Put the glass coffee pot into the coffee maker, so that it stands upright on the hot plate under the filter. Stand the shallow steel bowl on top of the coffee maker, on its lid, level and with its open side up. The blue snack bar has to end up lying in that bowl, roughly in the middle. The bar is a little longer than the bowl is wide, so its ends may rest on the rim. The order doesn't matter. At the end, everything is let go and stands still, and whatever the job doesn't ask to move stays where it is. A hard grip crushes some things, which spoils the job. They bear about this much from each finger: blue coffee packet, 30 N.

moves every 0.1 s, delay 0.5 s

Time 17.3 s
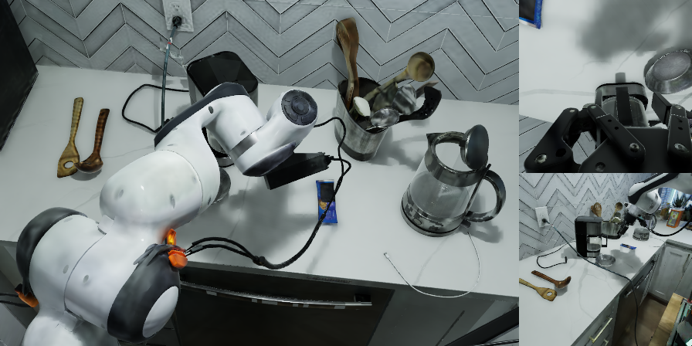C553 R507740436484592537407498464066e451648320

R572550514480517493500
R561552515483514494500
R541545516488509495500
R525536516493506497500
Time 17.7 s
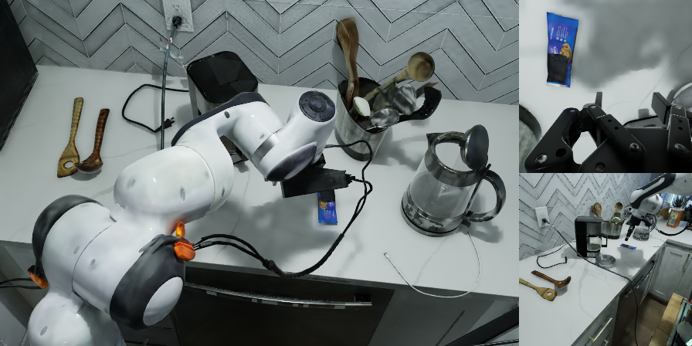C553 R525749429492598520402495483066e454652330

R513521517497503498500
R506509516
R504502516
R503500514502503500500
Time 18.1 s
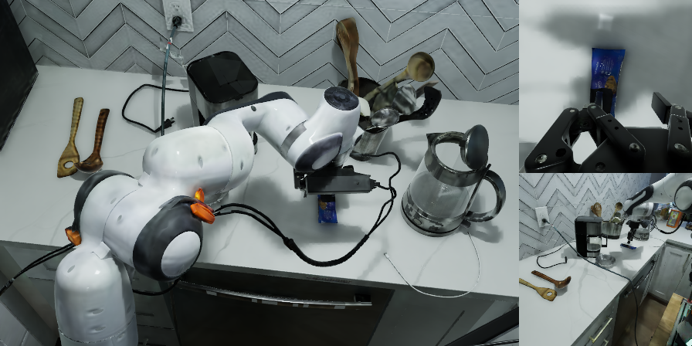C553 R542763428498600502400498498066e458661347

R502501513502503500500
R501502513501503500500
R500503512
R500504510
